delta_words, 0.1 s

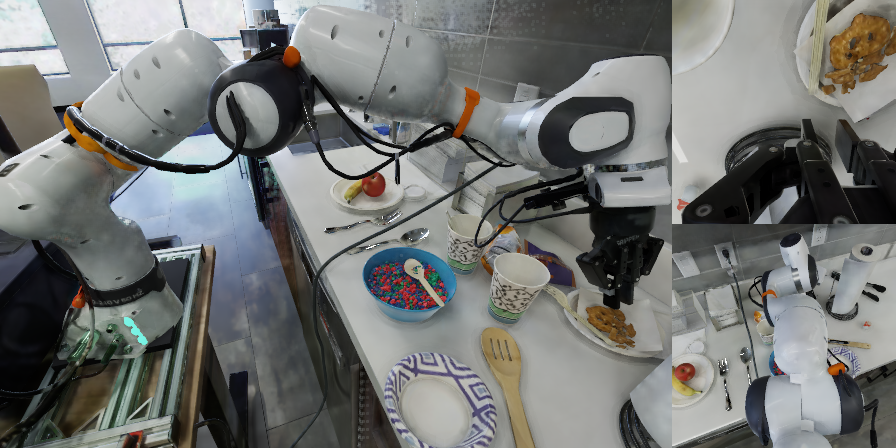R 428 395 358, 17 94 -31, 96 -8 28, 22. Camera 506, -2 56 83, 100 3 0

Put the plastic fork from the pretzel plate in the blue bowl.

R right 6 down 13 near 4 tipleft 1 open 1
